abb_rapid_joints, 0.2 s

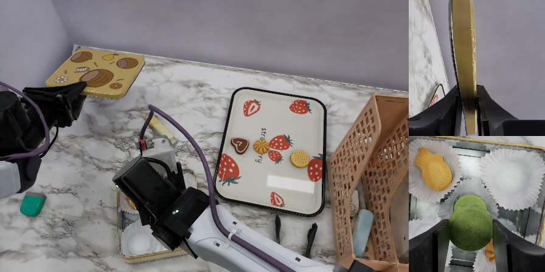R joints 61 120 95 -28 20 27, 285 130 92, 56 34 -76, 48 -88 -4, 44. L joints 15 94 45 38 15 -88, 471 358 190, 98 1 -20, 20 1 98, 12. Camera 49 -7 752, 53 10 -84, 19 -98 0
T_ROB_R: MoveAbsJ [61.0,120.1,95.2,-28.0,19.8,26.7], vmax, fine, tool0;
T_ROB_R: g_MoveTo 44.3;
T_ROB_L: MoveAbsJ [15.5,93.8,44.8,37.8,14.8,-88.3], vmax, fine, tool0;
T_ROB_L: g_MoveTo 12.1;

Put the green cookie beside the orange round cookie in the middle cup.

T_ROB_R: MoveAbsJ [61.7,121.1,96.9,-27.6,22.2,27.7], vmax, fine, tool0;
T_ROB_R: g_MoveTo 33.1;
T_ROB_L: g_MoveTo 0.0;
